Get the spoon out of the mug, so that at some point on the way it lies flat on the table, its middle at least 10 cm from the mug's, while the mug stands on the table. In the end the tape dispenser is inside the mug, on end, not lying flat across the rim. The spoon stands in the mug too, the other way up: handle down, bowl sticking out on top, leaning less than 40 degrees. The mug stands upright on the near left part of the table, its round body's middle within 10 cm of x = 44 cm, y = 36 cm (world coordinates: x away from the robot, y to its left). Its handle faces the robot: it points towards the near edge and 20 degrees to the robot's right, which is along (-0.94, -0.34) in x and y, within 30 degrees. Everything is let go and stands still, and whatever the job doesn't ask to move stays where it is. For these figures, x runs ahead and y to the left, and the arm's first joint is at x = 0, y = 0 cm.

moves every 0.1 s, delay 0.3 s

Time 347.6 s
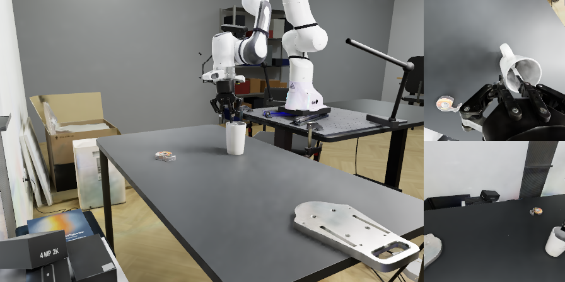C515 R517574594508600497594492467030e571422648

R497510504500497500500
R496510504500497501500
R496508504500497501500
R496505504500496501500
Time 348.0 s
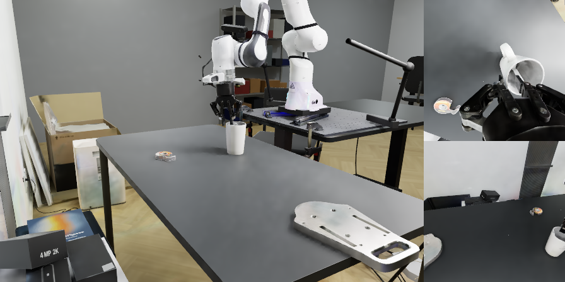C515 R517576594508600497594492467030e569424647

R496502505501496501500
R496500505501496501500
R496500505501496501500
R496500505501496500500
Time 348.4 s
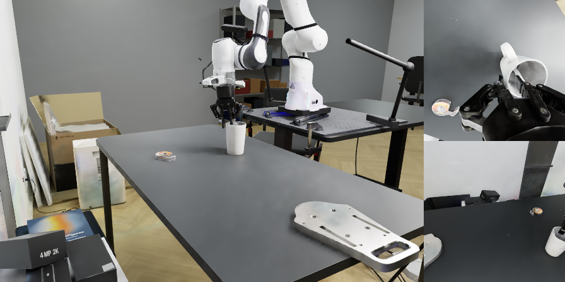C515 R518578593508600497594491467030e568425646

R497500505501497500500
R497500505
R498500505
R500500503
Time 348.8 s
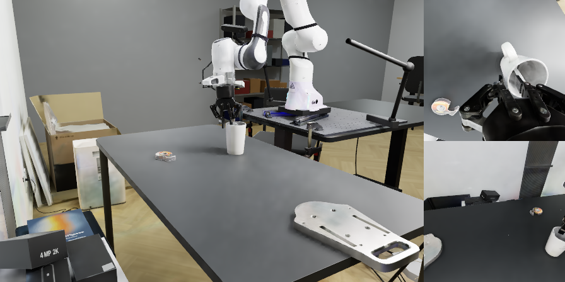C515 R517578593508600497594492468030e568425646

hold
hold
hold
hold
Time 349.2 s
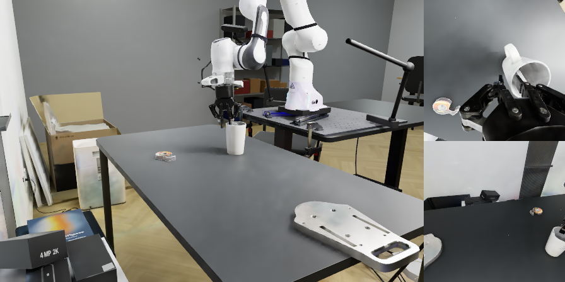C515 R516578594507600497595492470030e568425647

hold
hold
R500500499500500500470
R501500499500500500470
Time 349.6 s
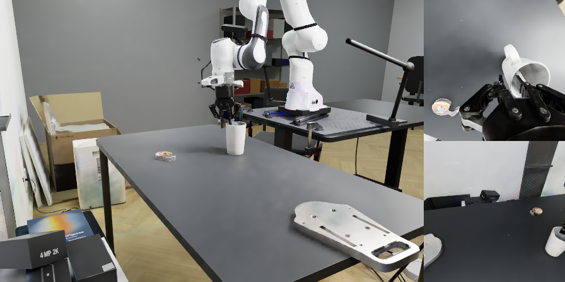C515 R516578595508600498595492470030e568425647

R501500499500500500470
R501500499500500500487
R501500499500500500495
R501500499500500500495
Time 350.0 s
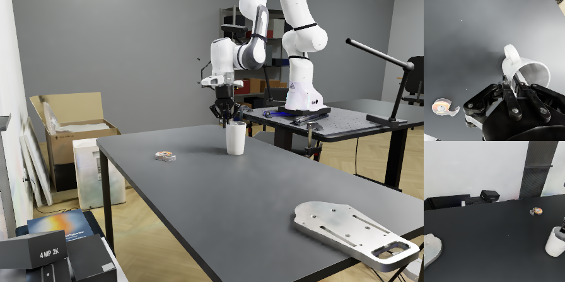C515 R516578595508600498595492470006e568425647

R500500500500500500495
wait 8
R501487499
R501475499
R511471489500506501495
R520467479499512501495
R524469477499514501495
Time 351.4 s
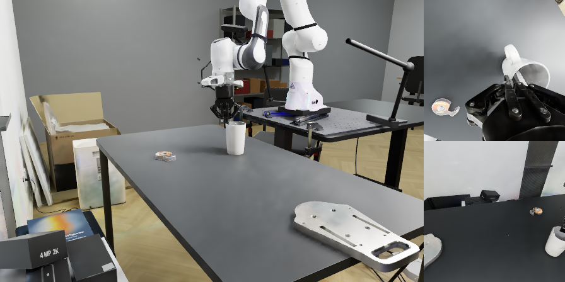C515 R517578594508600498595492470006e568425647

R532475474500516501495
R536481474500519501495
R537485476499519501495
R538486475499520501495
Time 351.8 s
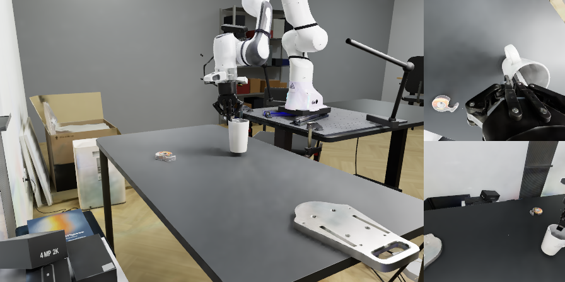C515 R520574588508600498592492463006e571423646

R536486474498521501495
R533486475498521502495
R532486474497521502495
R532486473497522502495
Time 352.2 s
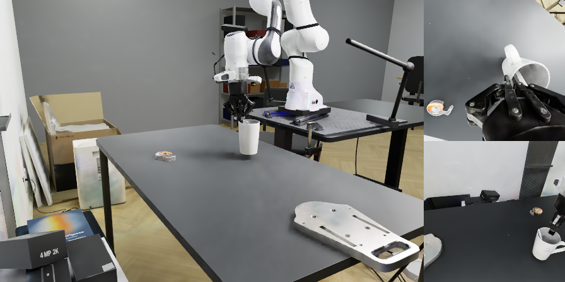C515 R531573579508600498585492448006e575423642

R530487475497521502495
R530487474498521502495
R530487472498522502495
R527488472497521502495
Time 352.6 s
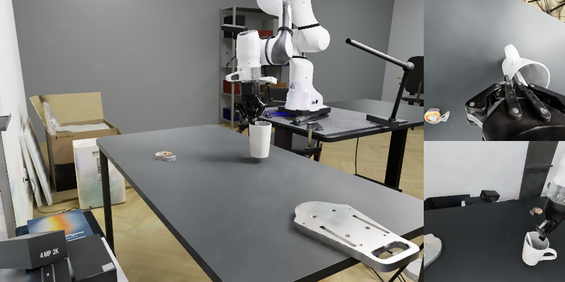C515 R541573569507600497574493433006e579423638

R527488469497521502495
R525489468497521502495
R522490469497520502495
R514491475497515501495
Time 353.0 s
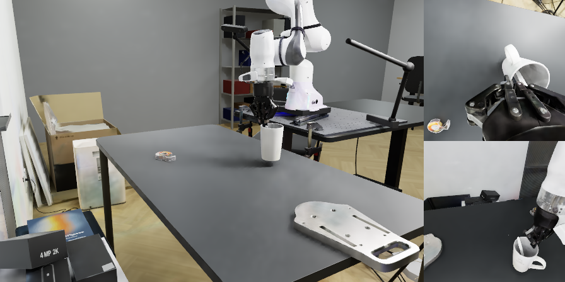C515 R552572561506600497561494421006e584423634

R508499480497512501495
R503506484497510501495
R501510486497509501495
R500511486497508501495
